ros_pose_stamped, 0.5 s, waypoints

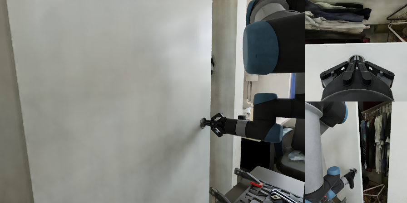R 476 -223 190, 100 3 -4, -4 1 -100, 1. Camera 30 474 405, 80 -59 -12, -60 -80 -3
pose: {position: {x: 0.4759, y: -0.2234, z: 0.1898}, orientation: {x: -0.516, y: 0.503, z: -0.480, w: 0.500}}
gripper: {position: 0.0015}

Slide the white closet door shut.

pose: {position: {x: 0.4776, y: -0.3149, z: 0.1889}, orientation: {x: -0.514, y: 0.502, z: -0.484, w: 0.500}}
gripper: {position: 0.0000}
